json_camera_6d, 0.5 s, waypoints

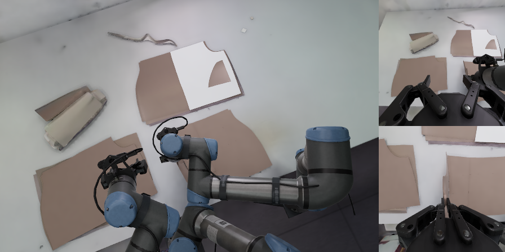R -60 138 1142, 0 25 97, 94 -34 9, 8. L -224 139 898, -20 -21 96, 93 -35 12, 88. Camera 1328, 0 -25 -97
{"right": {"position": [-0.060, 0.138, 1.142], "rotation": [-0.354, -0.907, 0.231, 0.935, -0.342, 0.088], "gripper": 0.008}, "left": {"position": [-0.224, 0.139, 0.898], "rotation": [-0.309, -0.914, -0.262, 0.930, -0.349, 0.120], "gripper": 0.088}}

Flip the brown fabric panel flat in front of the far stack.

{"right": {"position": [-0.117, 0.188, 1.246], "rotation": [-0.355, -0.906, 0.230, 0.935, -0.344, 0.088], "gripper": 0.000}, "left": {"position": [-0.224, 0.139, 0.898], "rotation": [-0.309, -0.914, -0.262, 0.930, -0.349, 0.120], "gripper": 0.088}}
